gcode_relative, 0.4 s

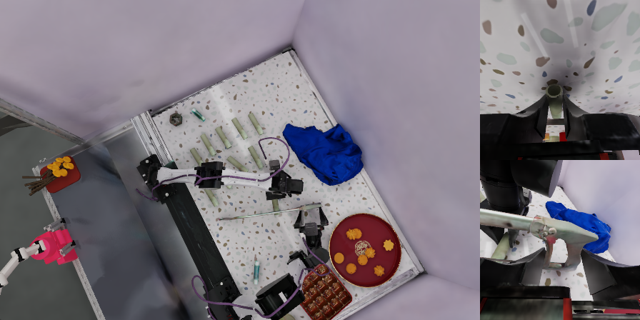R 468 -149 111, 45 89 -1, 84 -42 34, 69. L 383 -34 14, 2 0 -100, 91 -41 1, 25. Camera 219 -13 1434, 9 13 -99, 84 -54 0

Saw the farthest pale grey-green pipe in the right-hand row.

T1 G91 G1 X50.0 Y-23.7 Z2.0 A-0.2 B-0.7 C-0.1 S30.1
T2 G91 G1 X0.0 Y0.0 Z0.0 A0.0 B0.0 C0.0 S0.0
